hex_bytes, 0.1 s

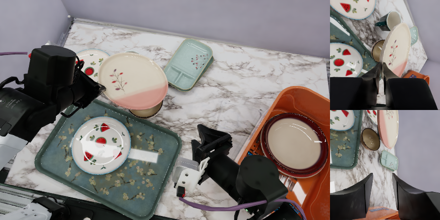R 74 503 125, -65 34 68, 22 -77 60, 45. L -183 513 265, 9 72 69, 71 -53 46, 7. Camera 751, -1 93 36, 100 1 0

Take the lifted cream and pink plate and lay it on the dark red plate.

8008008008008008007B47318AD8278047908C1FFF
